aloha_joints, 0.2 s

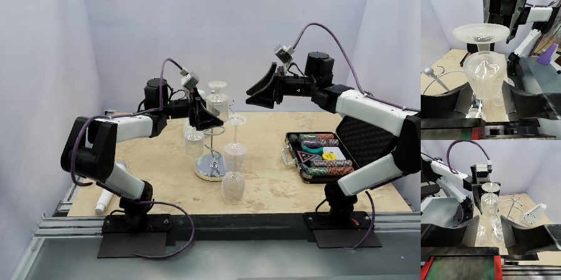R joints 33 54 51 4 -50 0, 180 -35 350, 12 99 2, 99 -12 1, 56. L joints -23 53 31 26 60 -8, 190 61 274, 12 -99 4, -99 -12 6, 67. Camera -726 118 761, 85 -3 -53, -3 -100 1
[-0.399, 0.923, 0.548, 0.450, 1.041, -0.132, 0.76, 0.570, 0.935, 0.890, 0.067, -0.875, -0.007, 0.64]

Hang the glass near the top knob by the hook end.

[-0.217, 0.898, 0.598, 0.411, 1.211, -0.139, 0.63, 0.650, 0.859, 0.807, 0.039, -0.647, 0.014, 0.62]
